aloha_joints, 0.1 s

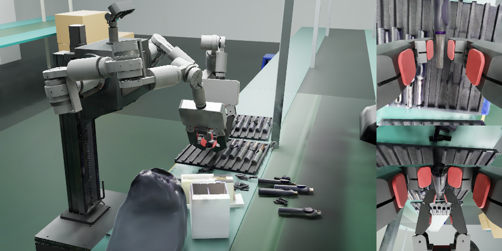R joints 10 84 -7 -75 -63 -58 -29, 421 36 97, -3 55 -84, -100 -4 1, 3. L joints -143 -88 136 -104 -56 118 11, 414 158 77, 2 -26 -97, -100 -3 -2, 41. Camera 935 -1681 852, -32 88 -34, 94 34 0
[-2.489, -1.541, 2.374, -1.819, -0.970, 2.053, 0.194, 0.38, 0.183, 1.467, -0.116, -1.308, -1.093, -1.011, -0.514, 0.03]

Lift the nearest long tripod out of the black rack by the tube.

[-2.488, -1.541, 2.376, -1.818, -0.967, 2.051, 0.195, 0.25, 0.183, 1.467, -0.116, -1.308, -1.093, -1.011, -0.514, 0.00]
